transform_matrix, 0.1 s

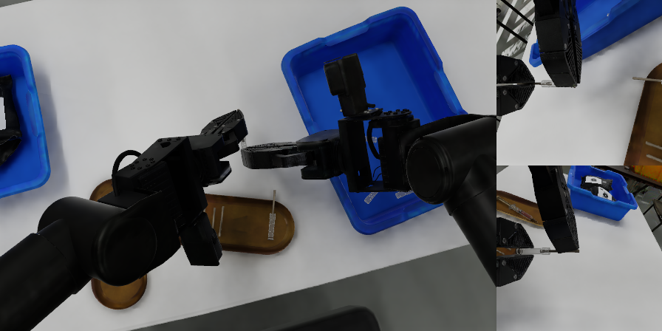R 438 -58 108, 30 70 -64, 22 -71 -67, 8. L 490 -47 133, 47 -51 -72, 26 86 -43, 2. Camera 255 -4 1021, 18 -5 -98, -25 -97 0
right matrix: 0.930 0.218 0.297 0.438 -0.059 -0.708 0.704 -0.058 0.364 -0.672 -0.645 0.108; gripper: 0.008
left matrix: -0.841 0.264 0.471 0.490 -0.013 0.862 -0.507 -0.047 -0.540 -0.433 -0.722 0.133; gripper: 0.002

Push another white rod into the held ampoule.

right matrix: 0.929 0.218 0.298 0.439 -0.060 -0.708 0.704 -0.058 0.364 -0.672 -0.645 0.108; gripper: 0.000
left matrix: -0.843 0.264 0.468 0.487 -0.011 0.862 -0.507 -0.047 -0.537 -0.432 -0.724 0.132; gripper: 0.000
